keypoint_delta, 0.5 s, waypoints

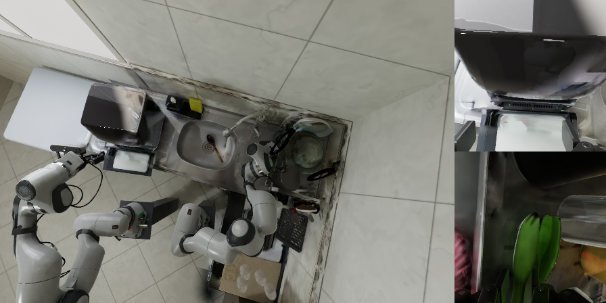R 340 1323 141, 59 80 -7, 80 -60 -11, 27. L -652 961 141, 3 86 51, 100 2 -10, 89. Camera 1514, 0 99 15, 100 0 0

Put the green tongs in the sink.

R500498500504498499497503500 L500500500505500500496500500
